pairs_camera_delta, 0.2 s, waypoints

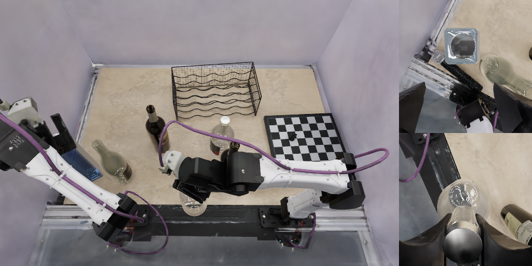R -23 163 719, -55 20 81, 36 -82 45, 31. L -410 49 682, -30 -9 95, 87 -43 24, 87. Camera 949, 0 -48 -88

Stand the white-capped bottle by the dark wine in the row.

R: position x=-79 y=-62 z=-15 rotation rx=+3.0 ry=-10.2 rz=+2.2 grip=-31 | L: position x=+0 y=+0 z=+0 grip=+1
